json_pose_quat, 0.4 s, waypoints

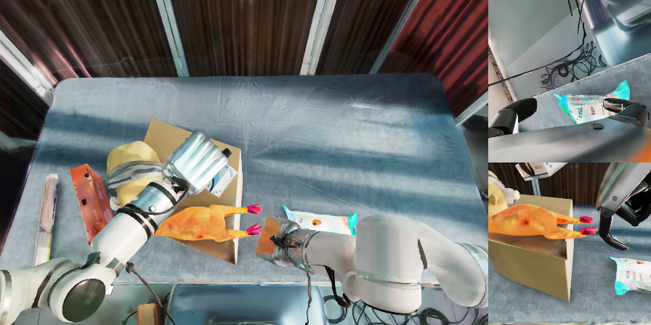R 276 -114 246, -28 -48 -83, 40 73 -56, 72, tips 1 83 130, -8 143 145, -16 79 91, -33 80 78, -49 79 65. L 452 53 318, 29 -7 -95, 74 -62 27, 55, tips -10 88 129, 2 132 151, 11 78 90, 26 80 78, 42 87 67. Camera 180 -25 856, 47 1 -88, -3 -100 -2
{"right": {"position": [0.276, -0.114, 0.246], "rotation": [0.079, -0.242, -0.926, 0.279], "gripper": 0.072, "thumb": [0.001, 0.083, 0.130], "index": [-0.008, 0.143, 0.145], "middle": [-0.016, 0.079, 0.091], "ring": [-0.033, 0.080, 0.078], "little": [-0.049, 0.079, 0.065]}, "left": {"position": [0.452, 0.053, 0.318], "rotation": [0.095, 0.891, 0.427, 0.118], "gripper": 0.055, "thumb": [-0.010, 0.088, 0.129], "index": [0.002, 0.132, 0.151], "middle": [0.011, 0.078, 0.090], "ring": [0.026, 0.080, 0.078], "little": [0.042, 0.087, 0.067]}}

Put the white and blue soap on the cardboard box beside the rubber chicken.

{"right": {"rotation": [0.080, -0.242, -0.926, 0.280], "gripper": 0.070, "thumb": [0.000, 0.083, 0.130]}, "left": {"position": [0.473, 0.037, 0.292], "rotation": [0.003, 0.838, 0.528, 0.134], "gripper": 0.010}}
